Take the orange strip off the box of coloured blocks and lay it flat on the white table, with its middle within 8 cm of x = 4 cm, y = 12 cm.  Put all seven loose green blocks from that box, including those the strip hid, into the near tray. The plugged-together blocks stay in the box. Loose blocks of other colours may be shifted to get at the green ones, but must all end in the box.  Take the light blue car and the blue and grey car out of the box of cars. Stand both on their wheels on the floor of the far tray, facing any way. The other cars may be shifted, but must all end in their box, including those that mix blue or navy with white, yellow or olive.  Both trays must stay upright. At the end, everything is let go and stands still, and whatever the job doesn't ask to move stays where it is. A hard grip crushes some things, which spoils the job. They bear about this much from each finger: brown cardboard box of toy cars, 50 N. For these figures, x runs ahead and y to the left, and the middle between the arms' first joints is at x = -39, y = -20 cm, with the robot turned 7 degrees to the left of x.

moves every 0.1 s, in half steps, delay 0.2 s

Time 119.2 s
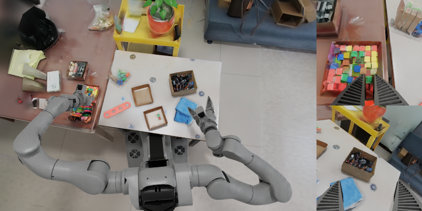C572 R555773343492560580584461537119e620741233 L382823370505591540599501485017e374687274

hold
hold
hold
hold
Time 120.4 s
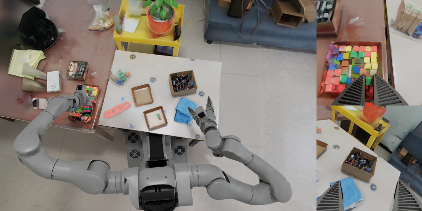C572 R555773343492560580584461537119e620741233 L383824371506591541599499486013e374687274

hold
hold
L500492498
L500482500
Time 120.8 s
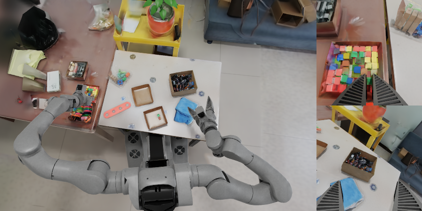C572 R555773343492560580584461537119e620741233 L382824370506591541599500486012e374687273

L502474502
L502472502
L500474502
L500474502
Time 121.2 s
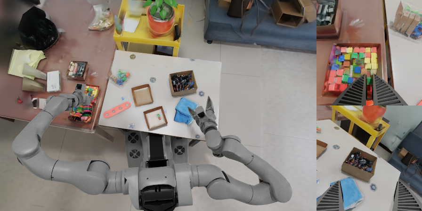C572 R555773343492560580584461537119e620741233 L383820370506591541599500485012e373686272

L500474500
L500474500
L498484502
L500494502
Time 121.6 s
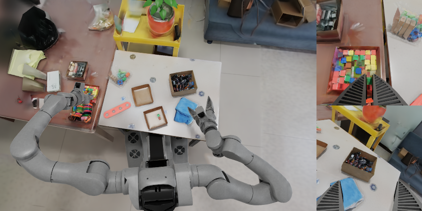C572 R555773343492560580584461537119e620741233 L383815370506591541599500485012e373684270

hold
hold
L524496506500506500500e503496508
L589490519500524506500e517486533
L685494522499548510500e537478567
